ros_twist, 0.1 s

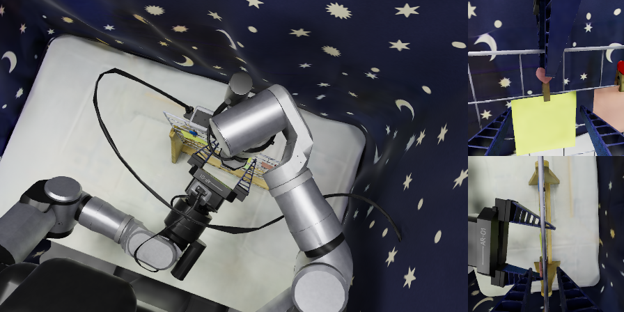R 429 -134 360, -1 17 -98, 100 -8 -2, 33. L 429 -134 302, 95 -28 17, -28 -96 -1, 89. Camera 270 -193 1283, 14 6 -99, 34 -94 -1

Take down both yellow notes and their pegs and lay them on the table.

right_twist: {linear: {x: -0.006, y: 0.001, z: 0.012}, angular: {x: 0.02, y: -0.01, z: 0.04}}
right_gripper: {position: 0.032}
left_twist: {linear: {x: 0.000, y: 0.000, z: 0.000}, angular: {x: 0.00, y: 0.00, z: 0.00}}
left_gripper: {position: 0.088}
